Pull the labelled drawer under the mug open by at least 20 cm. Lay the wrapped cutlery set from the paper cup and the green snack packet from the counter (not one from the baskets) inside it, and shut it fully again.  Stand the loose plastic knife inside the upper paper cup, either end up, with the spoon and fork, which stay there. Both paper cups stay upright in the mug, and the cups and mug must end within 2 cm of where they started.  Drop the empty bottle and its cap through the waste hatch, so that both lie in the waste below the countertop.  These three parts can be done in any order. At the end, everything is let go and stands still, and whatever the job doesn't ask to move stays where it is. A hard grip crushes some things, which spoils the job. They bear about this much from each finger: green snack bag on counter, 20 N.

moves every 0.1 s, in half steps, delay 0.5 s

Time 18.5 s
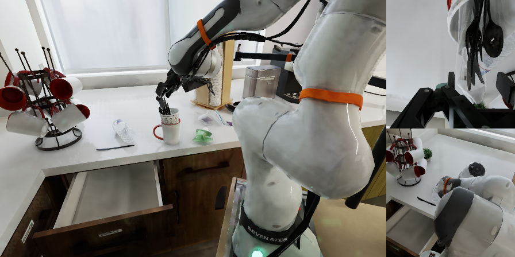C529 R466576458449581530445496417056e567477362

R500502497500500500478
R500502497500500500478
R500502497500500500478
hold
hold
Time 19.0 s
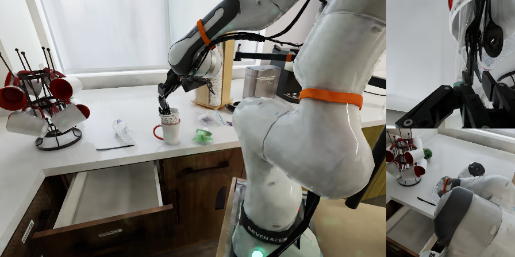C529 R466576459449581530445496417022e567477362

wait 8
R495484504
R490470507
R483448513
R479428519
R477416525
R480412528
R480412528
R481412526
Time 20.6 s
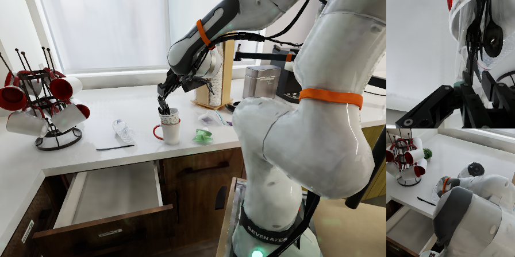C529 R466576458449581530445497416021e567476361

R481412526
R482410524
R482408524
R482406524
R482402524
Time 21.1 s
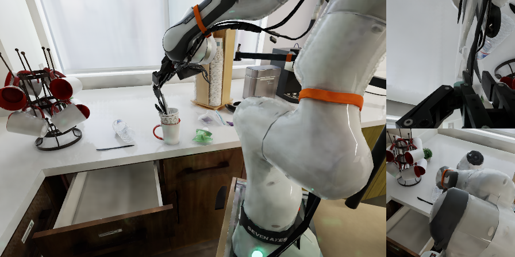C529 R460562462449580531446498416021e566475360

R481398523
R485412517496504499490
R489424512494504498490
R495450506494504498490
R498466503494504498490
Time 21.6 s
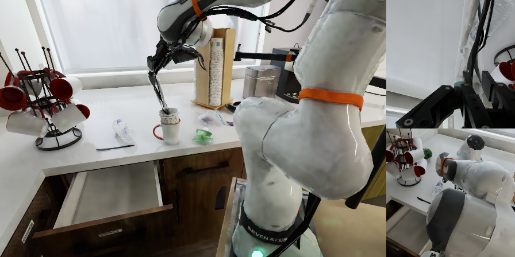C529 R456548466448580531446498416021e565475359

R500478503496504499490
R502482501
R502482501
R502482501
R502482501
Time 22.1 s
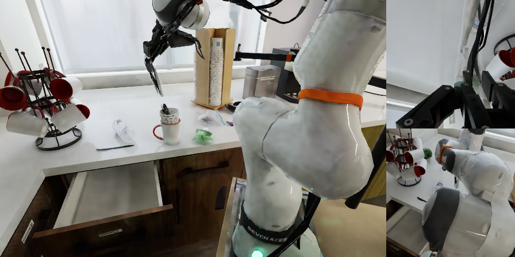C529 R454538468449580531446498416020e563474359

R502486501
R503494500
hold
R504502501
R504502501
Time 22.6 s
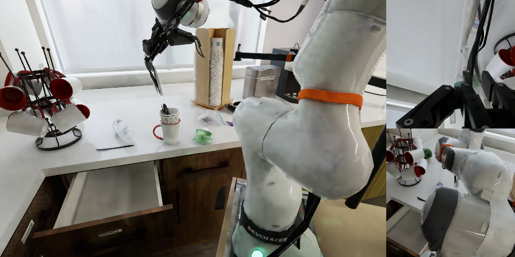C529 R454537468449581530445496417020e563474358

hold
hold
hold
hold
hold
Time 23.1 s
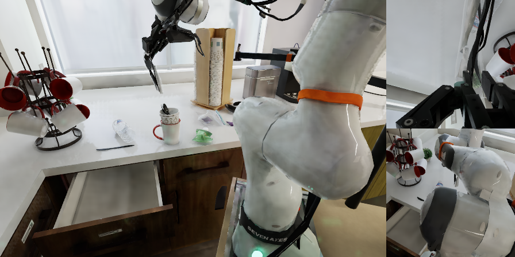C529 R454535468450581530444496417020e562474358

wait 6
R496494492495506496490
R492484484491512491490
R490482473486520485490
R488480469484528481490
R488490455477542474490
R489502443472552467490
R487530419459570461490
